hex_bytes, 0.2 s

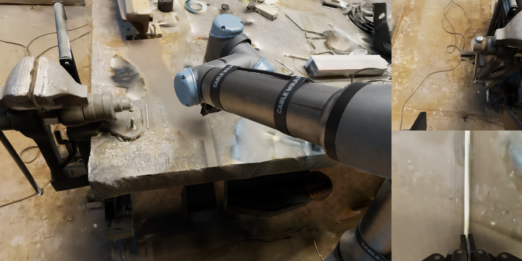R 129 672 568, 0 100 -1, 55 -1 -83, 5. L -454 337 169, -16 88 45, 95 0 33, 88. Camera 712, 12 80 58, 99 -15 0

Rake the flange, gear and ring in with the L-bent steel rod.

7FD804803800800800FFC800800800800800800000
